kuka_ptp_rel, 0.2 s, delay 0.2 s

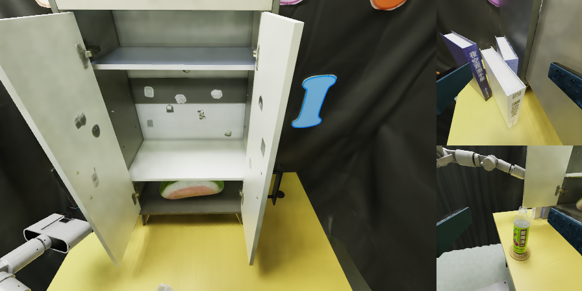R joints -98 69 44 -96 -57 -28 62, 223 16 261, 30 95 -5, 95 -30 0, 94. L joints -77 -61 106 -103 -3 14 -22, 559 455 292, 90 -26 -35, -27 -96 1, 94. Torso joints 409. Base. Camera 56 -1 938, 81 -2 -58, -2 -100 0

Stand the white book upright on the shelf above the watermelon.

R: GRIP(93.0)
L: PTP_REL {A1 -2.56, A2 -1.83, A3 1.12, A4 4.78, A5 0.47, A6 -1.28, A7 0.45}
L: GRIP(93.9)
SET_base({forward 0.0, left 0.0, turn_left 0.07})
